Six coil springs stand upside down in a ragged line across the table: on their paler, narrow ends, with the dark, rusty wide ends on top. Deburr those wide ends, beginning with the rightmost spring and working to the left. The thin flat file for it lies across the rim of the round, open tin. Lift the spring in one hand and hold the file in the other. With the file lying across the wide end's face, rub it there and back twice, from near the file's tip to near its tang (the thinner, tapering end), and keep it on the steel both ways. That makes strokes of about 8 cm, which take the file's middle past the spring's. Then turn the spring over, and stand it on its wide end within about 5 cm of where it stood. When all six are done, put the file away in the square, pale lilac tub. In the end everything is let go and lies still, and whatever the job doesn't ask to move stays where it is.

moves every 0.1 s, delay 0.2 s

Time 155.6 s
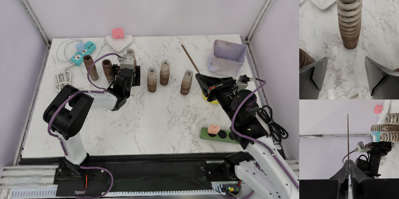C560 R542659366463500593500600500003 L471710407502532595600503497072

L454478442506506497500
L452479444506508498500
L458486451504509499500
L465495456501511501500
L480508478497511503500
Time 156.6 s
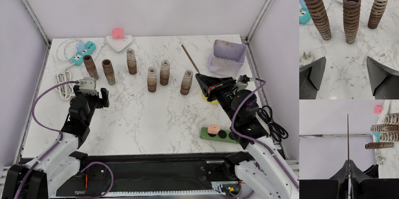C560 R542659366463500593500600500003 L442703379510524597599501490076

L511468532513503496500
L508463523514502496500
L506472514510502497500
L505480509506502498500
L504484508505501498500
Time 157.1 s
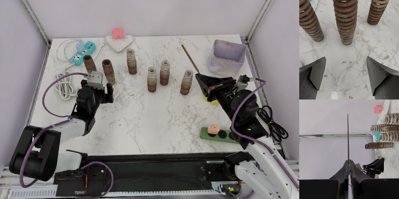C560 R542659366463500593500600500003 L445709387513527595599501486076

L504485507504501498500
L504486507504501499500
L503490504
L502495502
hold
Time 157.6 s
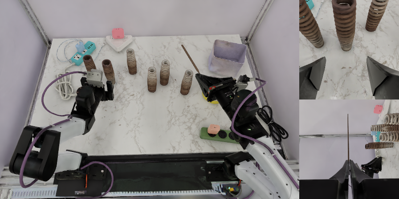C560 R542659366463500593500600500003 L446705389514523596599501485076

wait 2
L501503505
L501506511
L503512525
L503517536
L503515542
L503511542
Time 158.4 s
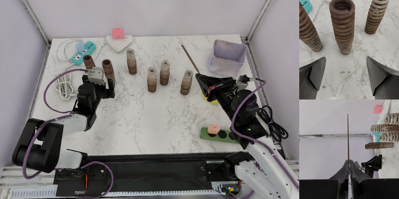C560 R542659366463500593500600500003 L447707394515524596599501484076

L504503538504500499500
L504501536504500499500
L502501528
L501503521
L499503510
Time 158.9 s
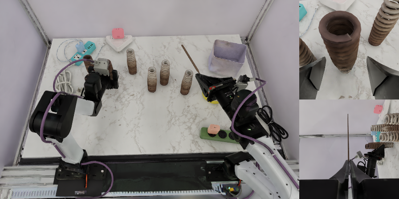C560 R542659366463500593500600500003 L449711408515524596599500484076

L498504504
L497504501
L497504500
L497504500
L497504500
L497504500
L498504500
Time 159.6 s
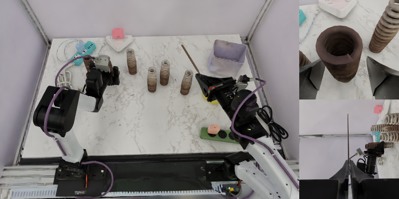C560 R542659366463500593500600500003 L450711413516522596599500484076

L499503500
hold
hold
hold
hold
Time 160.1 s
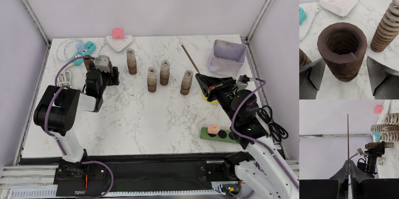C560 R542659366463500593500600500003 L449712413515523596599500484076

L500500499500500500460
L500500499500500500460
L500500499500500500460
L500500499500500500460
L500500499499500500460
L500500499500500500460
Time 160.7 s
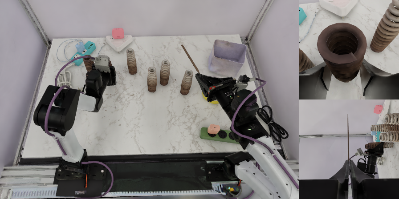C560 R542659366463500593500600500003 L449712413515523596599500484047

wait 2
L500490501502500500490
L501480503504500499490
L501463504506500499490
L501446506508500498490
L500427503511500498490
L500409502515500497490
L506409486516503497490
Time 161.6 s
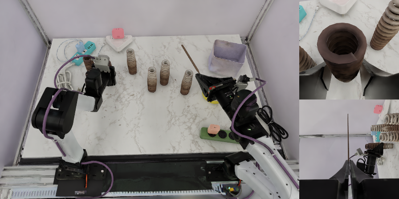C560 R542659366463500593500600500003 L449711412515526595599500484047

L513418470514506497490
L530444456508514498490
L545471447503520500490
L559495442498526502490
L563506441495528503490
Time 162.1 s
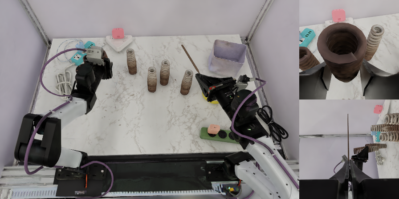C560 R542659366463500593500600500003 L451685404520513597598500480047

L560504442495528502490
L558496442498527501490
R493500498500498500498 L548492451500523500490
R487500497500495500498 L539494459500519500490
R470501492500488500498 L523495476500511500490
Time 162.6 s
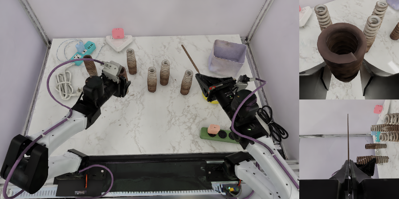C560 R542659366463500593500600500003 L474689382550523583586500448047

R456500489500482500498 L511495488501506500490
R444497485501476500498 L505491496503502499490
R438493484503473501498 L504487498505501497490
R440487481505474503498 L504484499506501497490
R441484479506475504498 L504484500506501496490
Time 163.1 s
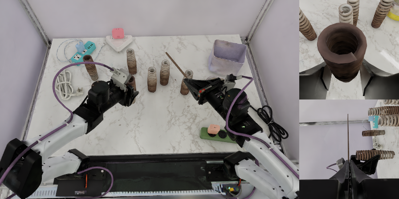C560 R529664363447505585502600495003 L481692374560529575578499438047

R450482476507480505498 L503484501506501496490
R457482477507485505498 L503486501505501497490
R468485476506491504498 L503489501504501497490
R475487477506496504498 L502493501503501498490
R483488483505500504498 L502496500
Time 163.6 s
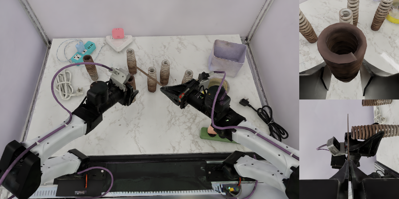C560 R508665355425506566503600495003 L481689374560525576578500438047

R489491489505503503498
R497494498503504503498
R501496502503504502498
R503497504502504502498
R502498503502503501498
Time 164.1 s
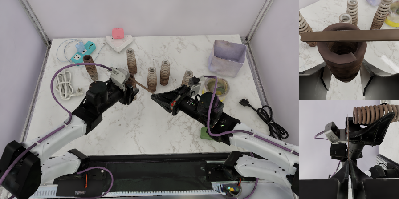C560 R501663347422502562501600498003 L482687374561522576578500437047

R502499502501502501498
R501499501
hold
hold
hold
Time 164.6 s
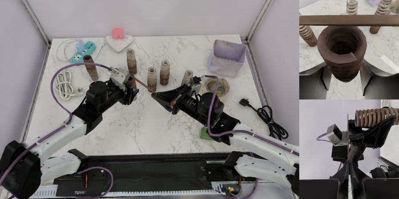C560 R502662348423501564500600499003 L482687374561522576578500437047

R500503499
R500503499
R500502500
hold
hold
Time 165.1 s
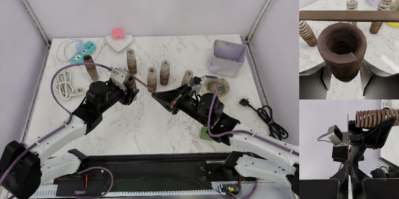C560 R502663348424500565500600500003 L482687374561522576578500437047

hold
R499506499
R499512498
R498523498498500497498
R498531499496500494498
R499536501494501491498
R501543501492501489498
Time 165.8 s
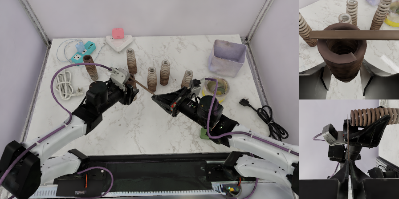C560 R502667347423501564501600499003 L482687374561522576578500437047

R501544501491501488499 L500498501
R502545501491501487499 L501495502
R499542503491501487499 L501492503
R496540505492501488499 L501491503503499498490
R487538513492501488499 L501491503503499499490
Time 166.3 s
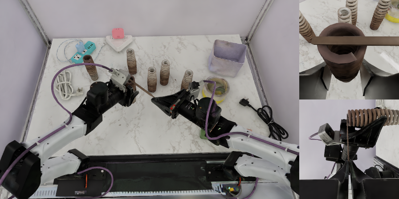C560 R501670347423503564502600498003 L481690373561526575578499437047

R479536520492501489499 L501491503503500499490
R471532528492501489498 L502491503503500498490
R466527532493501491498 L503491503503500498490
R468527531493501491498 L503491502502500498490
R471528529493501491498 L503491502502500498490
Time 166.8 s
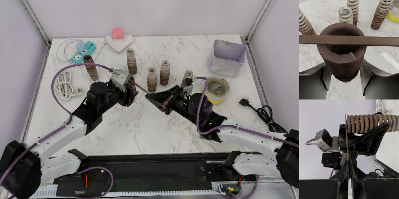C560 R494671353423503564502600499003 L481690373560526576578500438047

R478529523493501490498 L503492502
R484529519493501490498 L502493502
R496533508492500489498 L502493502
R504537501491501488498 L502494502
R515539490491500488498 L501494502
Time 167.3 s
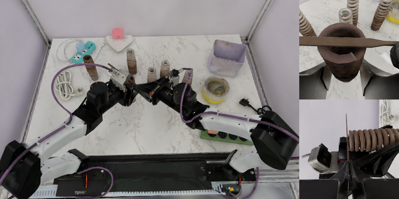C560 R484670362423502564502600499003 L481689373560525576578500438047

R524540481490500487498 L501494502
R534542473490500487498 L500495502
R538544468489500486498 L498495504
R537546469488500485498 L497497504
R535549471487500484498 L496500503
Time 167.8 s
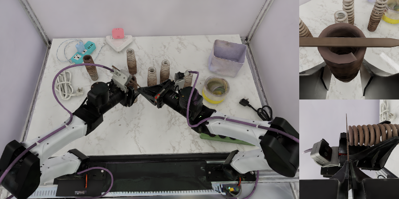C560 R490669357423500564501600500003 L483688373563524574576500435047

R526551479487500484498 L496503502
R520553484487500483498 L496505501
R507550495488500485498 L496506501
R499546502488500486498 L496506501
R487545512489500486498 L497506500
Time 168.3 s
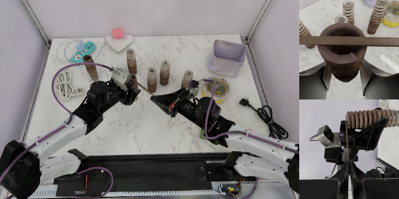C560 R501668348424499565500600501003 L484686373563522575576500436047

R479543519489500487498 L498506500
R470538527490500488498 L500504498
R466536531490500489498 L503504496
R467535531491500489498 L505502495500504500490
R470535528491500489498 L505499495501504499490
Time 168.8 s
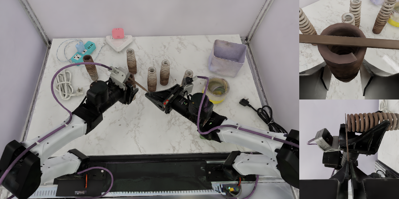C560 R494669354424500565501600500003 L481688375559524578580500440047

R478534522492500489498 L506499496501504499490
R483534516492500489498 L505498496501504499490
R495538506491500488498 L504499497501503499490
R503541499490500487498 L502499498
R515543490489500486498
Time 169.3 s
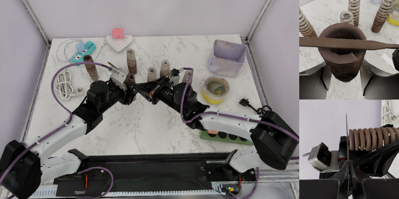C560 R484669362424500564500600500003 L482688374560524576579500438047

R524545482489500486498
R534547472488500485498
R538549468488500484498 L496501502
R537550469487500484498 L495502503500496501490
R534552472487500483498 L495503502500496501490
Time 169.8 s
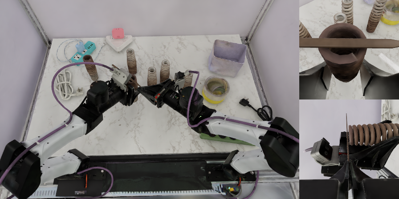C560 R490669357424499564500600501003 L484687373564523573575500434047

R526552479487500483498 L495503502499497501490
R520552484487500483498 L496504501499497501490
R510543492489500487498 L497504500
R504535497491500489498 L498503500
R500515500494500494498 L498503499
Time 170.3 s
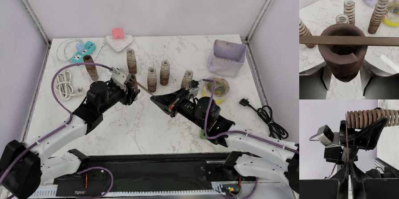C560 R501669348424500565501600501003 L483687374562522575577500436047

R499494501497500499498 L499502499
R506483503498503500498 L500502498
R514473506499505501498 L501503498
R533475513499511501498 L501506498
R550479520499516501499 L501510499496501502490
